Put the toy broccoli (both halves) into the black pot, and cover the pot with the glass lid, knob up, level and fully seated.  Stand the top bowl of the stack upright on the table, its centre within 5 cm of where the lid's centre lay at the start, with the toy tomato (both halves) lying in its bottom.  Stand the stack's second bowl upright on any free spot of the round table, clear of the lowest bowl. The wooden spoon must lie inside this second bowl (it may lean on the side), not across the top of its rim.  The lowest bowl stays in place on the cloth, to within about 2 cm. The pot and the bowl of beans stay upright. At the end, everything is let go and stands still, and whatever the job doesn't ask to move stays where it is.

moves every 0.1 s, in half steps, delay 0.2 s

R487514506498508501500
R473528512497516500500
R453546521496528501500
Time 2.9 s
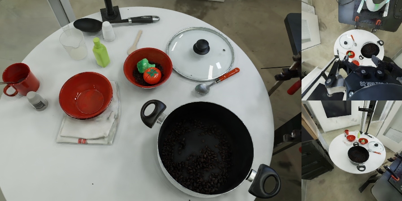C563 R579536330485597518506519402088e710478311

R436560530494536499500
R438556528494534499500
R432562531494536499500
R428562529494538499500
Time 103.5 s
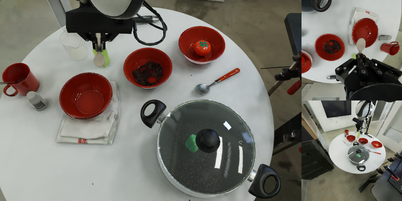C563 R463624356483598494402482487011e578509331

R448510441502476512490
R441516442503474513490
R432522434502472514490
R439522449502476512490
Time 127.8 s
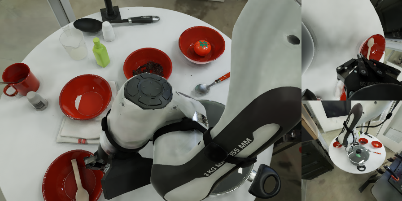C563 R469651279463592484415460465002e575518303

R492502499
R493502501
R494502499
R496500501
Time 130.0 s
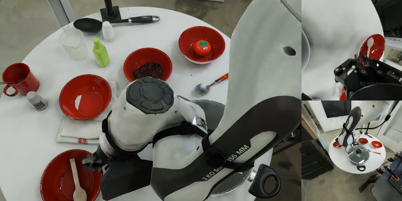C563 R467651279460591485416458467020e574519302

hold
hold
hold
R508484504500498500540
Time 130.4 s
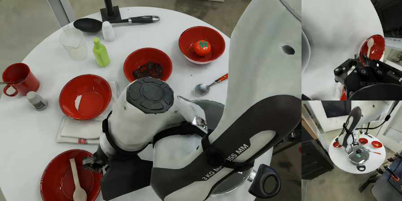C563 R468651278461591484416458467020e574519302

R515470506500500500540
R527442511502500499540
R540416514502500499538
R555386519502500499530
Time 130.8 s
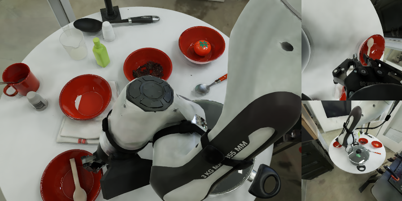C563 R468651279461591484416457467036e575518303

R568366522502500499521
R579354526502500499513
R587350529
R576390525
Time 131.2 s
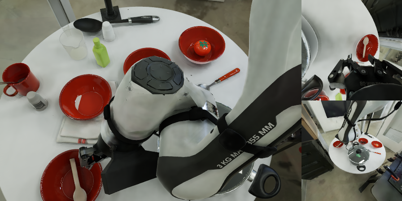C563 R471638280460590484416457466068e578507304

R562430518
R547466513
R535488507
R525494505
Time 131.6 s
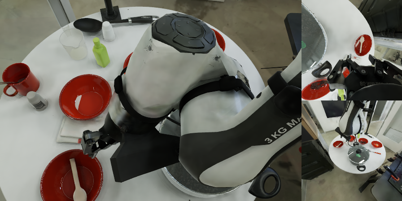C563 R477623283459590484417456466070e585493306

R519492505
R514488504
R508488504
R504490502
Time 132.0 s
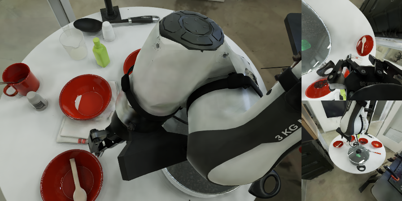C563 R480623283461591484416458466070e586491306

R500496500
hold
R499504498
R499504498
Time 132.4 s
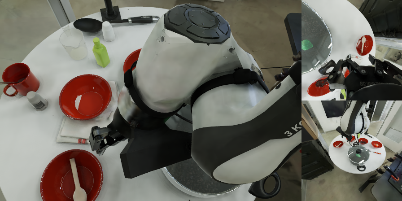C563 R481621284461591485416458466070e587489307

R499504498
R497504500
R497504500
R497504500
R497504500
R497504500
R497504500
R497504500
R497504500
R497504500
R497502500
R496502498
R496500498
R496500498
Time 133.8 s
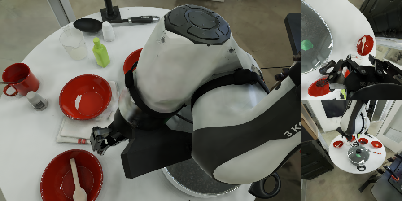C563 R481622284461591485416458466070e587489307

R494500499
R494500499
hold
hold
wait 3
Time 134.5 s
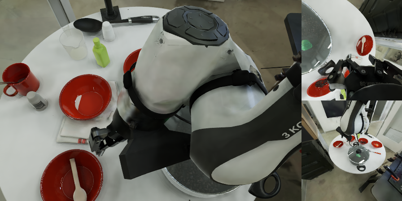C563 R480622283461591484416458466070e587490306

hold
hold
hold
hold
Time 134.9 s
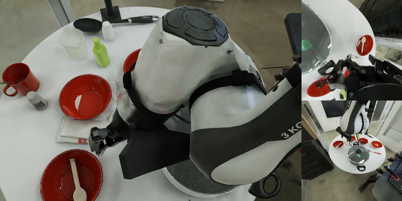C563 R480622284461591485416458466070e587490306

done
